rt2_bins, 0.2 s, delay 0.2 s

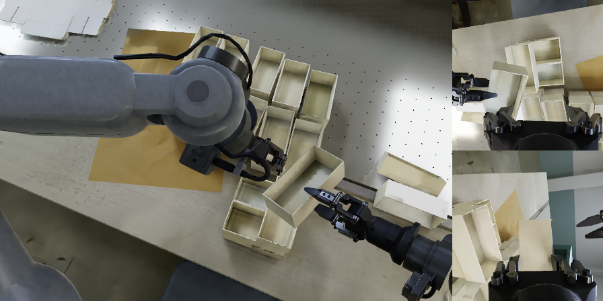R 387 -60 275, 25 90 -35, 12 33 94, 51. L 388 62 351, 23 -21 -95, 11 98 -18, 89. Camera 115 7 967, 39 16 -90, 38 -92 0

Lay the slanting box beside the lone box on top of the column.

0 123 149 127 132 99 153 120 128 128 128 128 128 128 0
